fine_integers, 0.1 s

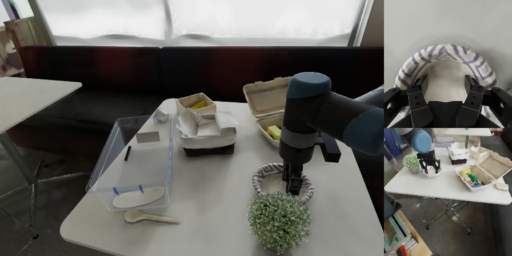R 378 0 26, 0 0 -100, -45 89 0, 58. Camera 265 469 517, 57 -61 -55, -76 -64 -8
37814,8,2580,7258,-30520,-30,5764

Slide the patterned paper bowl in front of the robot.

31186,-3343,2808,7230,-30582,32,5806
